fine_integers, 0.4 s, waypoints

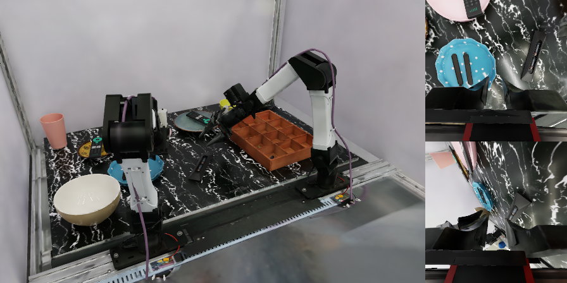R 338 -23 90, 35 71 -61, -37 -49 -79, 39. L 303 171 89, 58 -35 -73, -48 -88 4, 31. Camera -633 421 705, 78 -37 -51, -44 -90 0
33834,-2284,9007,-21430,6317,-1943,3913,30264,17062,8898,26539,-6545,10313,3084

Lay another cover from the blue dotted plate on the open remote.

36112,-2716,14396,-18149,4079,-2871,3978,33202,22653,8695,28488,-6175,7127,3058
